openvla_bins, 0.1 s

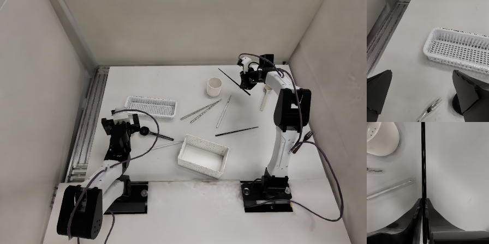R 304 -193 1101, -48 -7 88, 72 -61 34, 5. L -273 -11 942, -24 -75 62, 97 -16 18, 92. Camera 951, 0 -49 -87

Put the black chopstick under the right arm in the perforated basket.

128 128 128 128 128 128 0 128 128 128 128 128 128 255
